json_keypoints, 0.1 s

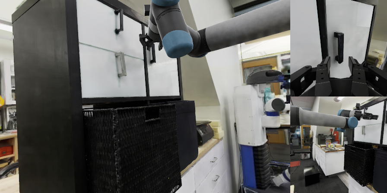R 739 -114 603, 61 -77 -18, -79 -62 0, 37. Camera 376 524 370, 56 -83 4, -83 -56 -7
{"arm": {"points": [665.7, -21.4, 624.3, 760.9, -96.9, 602.8, 716.2, -131.9, 602.7]}}

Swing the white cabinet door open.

{"arm": {"points": [683.1, -46.9, 624.0, 778.6, -122.1, 602.9, 733.9, -157.3, 602.6]}}
